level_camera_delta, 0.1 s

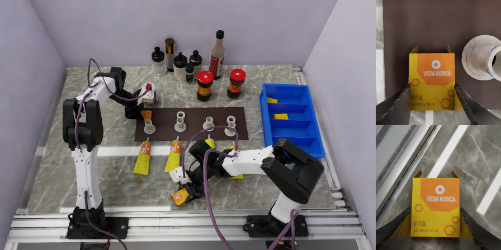R -17 931 285, -72 52 -46, -51 4 86, 42. L -187 921 630, 69 73 1, 2 -1 -100, 42. Camera 957, 0 85 53, 100 0 0

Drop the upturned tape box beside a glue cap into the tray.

R507455508500501498458 L505494502500500519458
